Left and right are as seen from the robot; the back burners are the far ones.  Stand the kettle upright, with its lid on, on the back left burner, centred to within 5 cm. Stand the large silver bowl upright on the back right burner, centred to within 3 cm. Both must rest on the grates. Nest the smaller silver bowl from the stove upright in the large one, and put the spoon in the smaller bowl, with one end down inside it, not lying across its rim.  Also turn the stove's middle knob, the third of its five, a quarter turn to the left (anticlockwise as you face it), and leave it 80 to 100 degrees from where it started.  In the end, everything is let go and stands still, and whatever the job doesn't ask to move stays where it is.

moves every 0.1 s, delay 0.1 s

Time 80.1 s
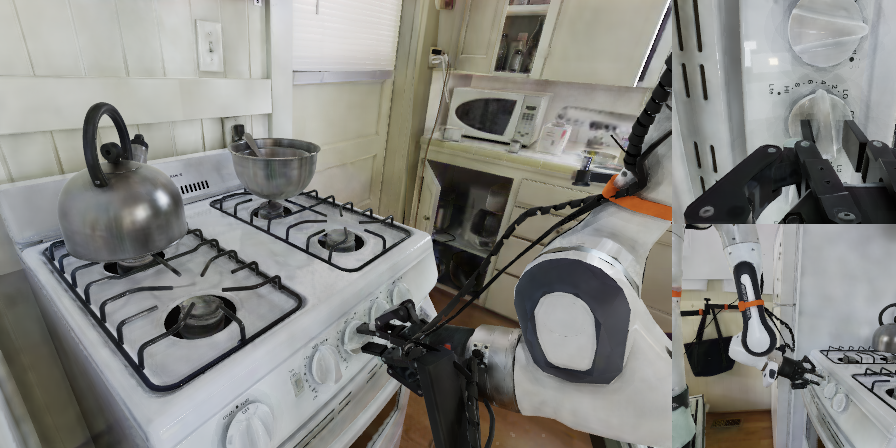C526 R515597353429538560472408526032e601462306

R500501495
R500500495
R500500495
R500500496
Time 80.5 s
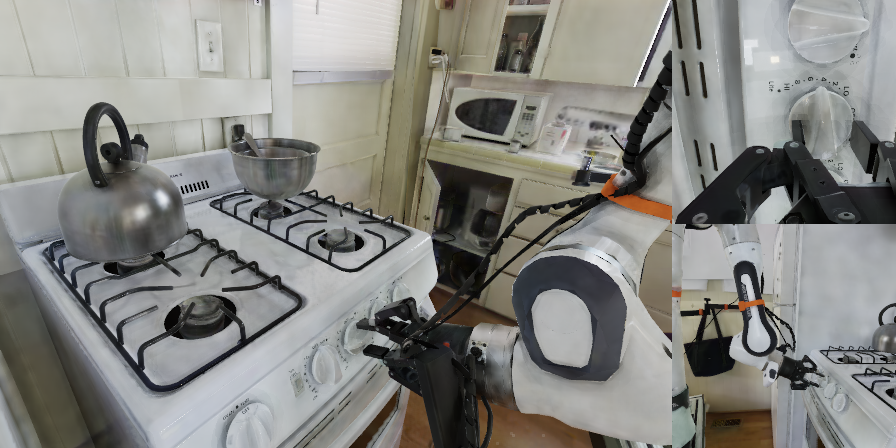C526 R515597353430539560472408526039e602462306

R500500497
hold
hold
hold
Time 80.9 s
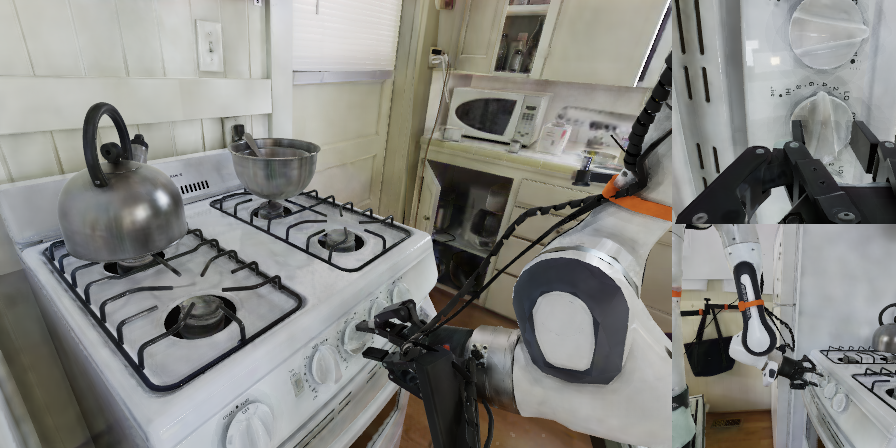C526 R514597352430539559472408527039e601462306

R507496495
R512493491
R516491488
R516488489
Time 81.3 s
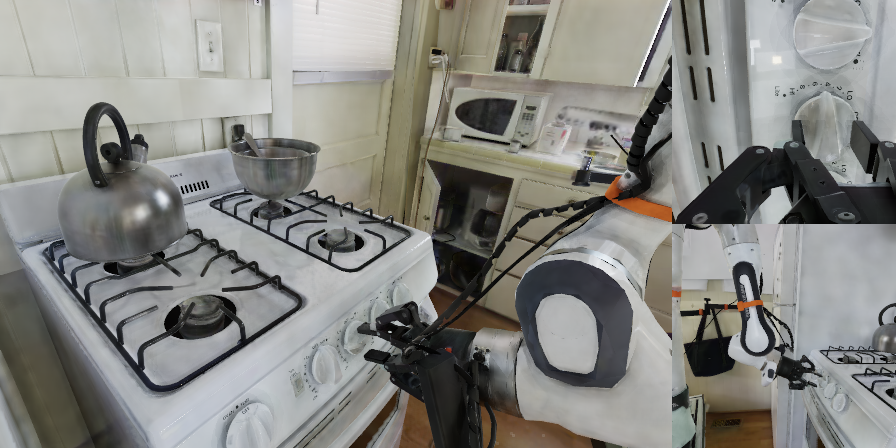C526 R515598351430539560471408527039e602462306

R515486490
R513486491
R512487491
R511488491
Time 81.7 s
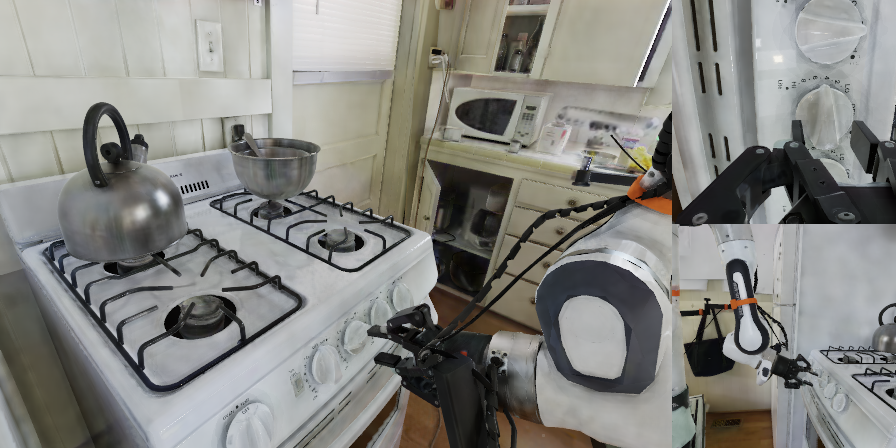C526 R519596348430539560471408527039e606460305

R511488491
R511489491
R509490492
R507491494
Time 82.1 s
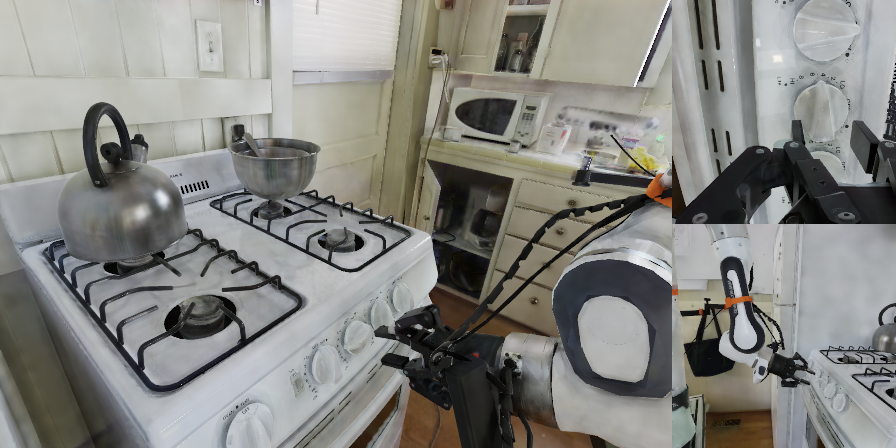C526 R521595346430539560472408527039e609459303

R505492496
R504493497
R503494497
R503494497
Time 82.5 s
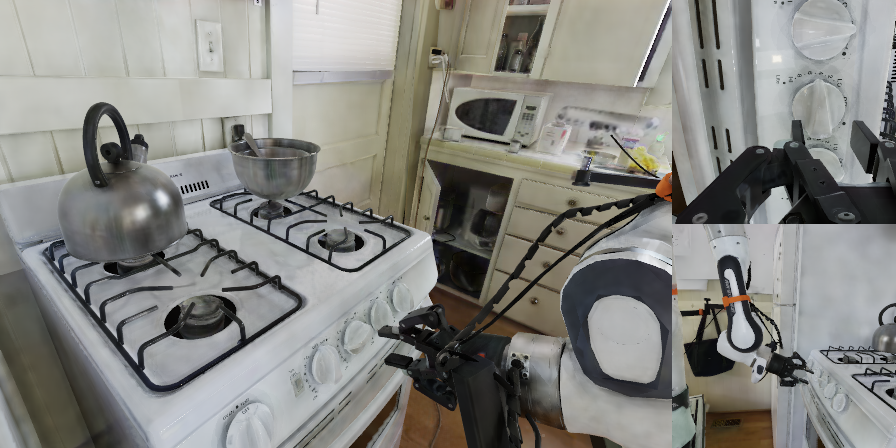C526 R522594346430539560472408527039e611459303

R502495498
R502496498
R501498500
hold
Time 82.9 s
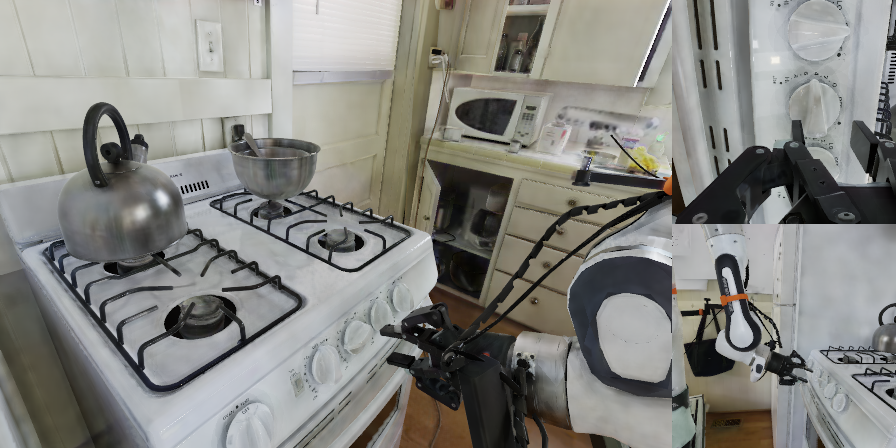C526 R522593345429538560472408526039e612459302

hold
hold
hold
hold
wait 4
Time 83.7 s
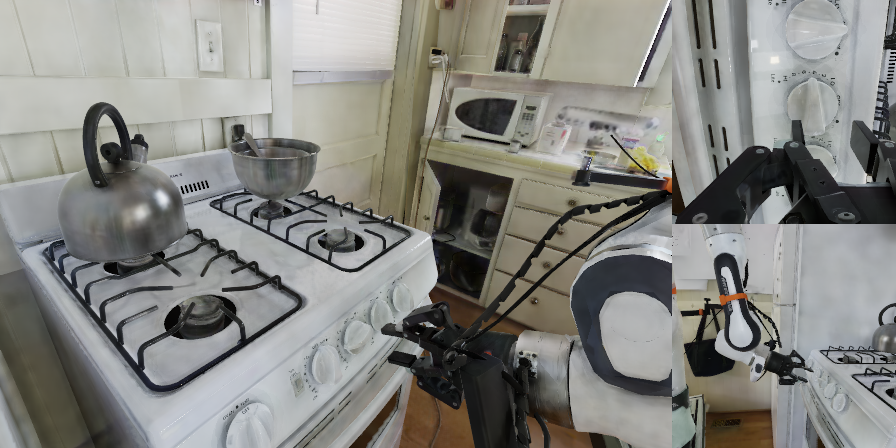C526 R523592345429538560472408526039e613458302

hold
hold
hold
hold
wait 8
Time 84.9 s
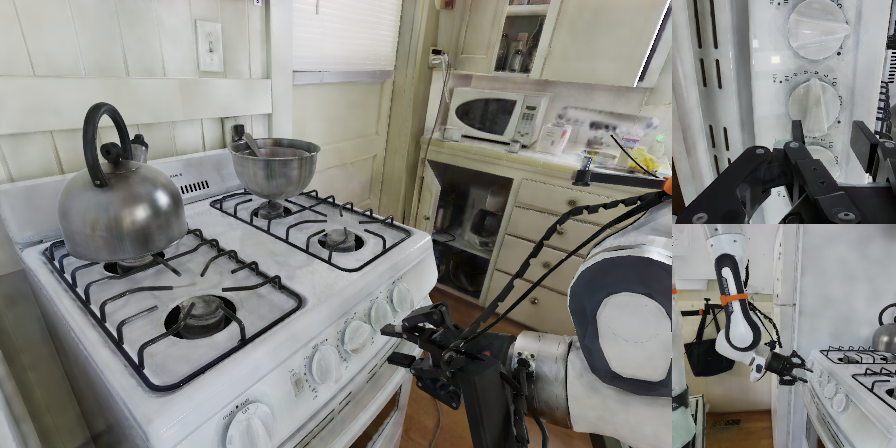C526 R523593345430538560472408526039e612459302

done
